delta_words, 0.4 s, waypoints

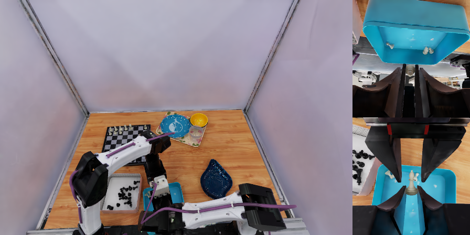R -59 769 241, -25 49 83, 95 -2 30, 18. L -69 763 272, 10 94 -32, 95 1 31, 32. Camera 886, 1 74 67, 100 -1 0

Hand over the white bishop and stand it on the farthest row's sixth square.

R left 1 up 1 away 1 cw 1 close 6 L right 0 tipaway 0 close 29
